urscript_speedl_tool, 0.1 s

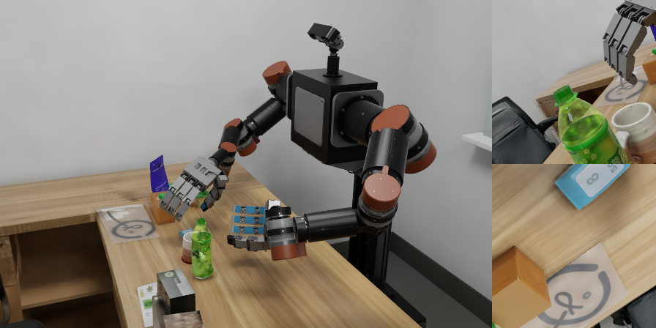R -192 805 1740, -38 90 22, 79 19 59, 103, tips -100 -46 146, -139 -168 143, -111 -185 140, -82 -202 138. L -39 745 1443, -100 0 8, 8 0 100, 97, tips -103 49 143, -130 164 143, -101 179 142, -71 192 140. Camera 914, 0 34 94, 100 0 0

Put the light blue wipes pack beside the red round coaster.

speedl(in_tool([0.072, 0.096, -0.063, -0.02, 0.07, -0.01]), a=5) # right
rq_move(57) # right
set_thumb([0.000, 0.000, 0.000]) # right
set_index([0.000, 0.000, 0.000]) # right
set_middle([0.000, 0.000, 0.000]) # right
set_ring([0.000, 0.000, 0.000]) # right
speedl(in_tool([0.000, 0.000, 0.000, 0.00, 0.00, 0.00]), a=5) # left
rq_move(79) # left
set_thumb([0.000, 0.000, 0.000]) # left
set_index([0.000, 0.000, 0.000]) # left
set_middle([0.000, 0.000, 0.000]) # left
set_ring([0.000, 0.000, 0.000]) # left
